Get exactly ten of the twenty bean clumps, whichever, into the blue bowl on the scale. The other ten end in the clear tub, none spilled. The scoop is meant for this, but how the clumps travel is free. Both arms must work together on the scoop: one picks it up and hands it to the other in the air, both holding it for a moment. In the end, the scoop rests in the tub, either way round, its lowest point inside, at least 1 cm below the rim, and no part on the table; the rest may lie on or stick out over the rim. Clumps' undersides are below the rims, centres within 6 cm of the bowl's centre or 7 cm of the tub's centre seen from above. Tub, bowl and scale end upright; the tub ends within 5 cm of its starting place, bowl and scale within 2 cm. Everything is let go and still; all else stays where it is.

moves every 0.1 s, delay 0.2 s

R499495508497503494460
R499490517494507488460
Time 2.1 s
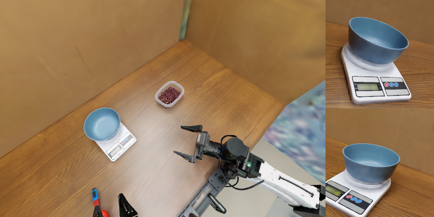C562 R517641293404502530529481594089 L460647242463508593586465537089

R499480523493509485477
R499466526495510487494
R497467530496511487500
R495470533496511487500
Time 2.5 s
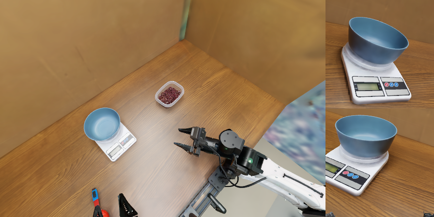C562 R517643298410526534532487594045 L460647242463508593586465537089

R494474536496511487500
R494475538496511486500
R493478540496510486500
R492479543496510487500
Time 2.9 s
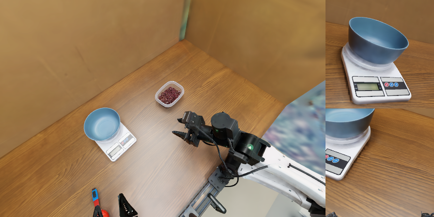C562 R516640308421548539539491591045 L460647242463508593586465537089

R492484545495509486500
R492488546495509486500
R492490547496508487500
R493494547495508487500
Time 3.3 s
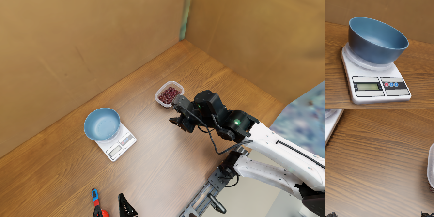C562 R514641321438569537547495588045 L460647242463508593586465537089

R495493535498506491500
R496496536499505492500
R498499538497505491500
R498499536498505492500
